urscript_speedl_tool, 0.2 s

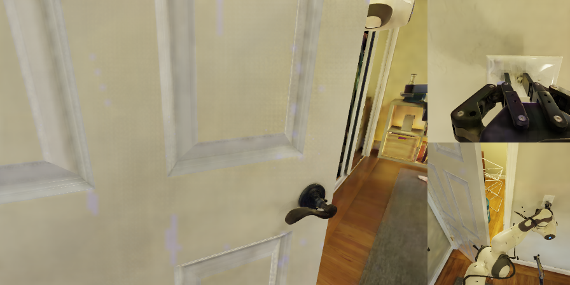R 326 -152 979, -73 2 68, -2 -100 1, 27. Camera 374, 0 31 95, 100 0 0

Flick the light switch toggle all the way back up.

speedl(in_tool([0.003, 0.030, 0.003, 0.00, 0.00, 0.00]), a=5)
rq_move(178)
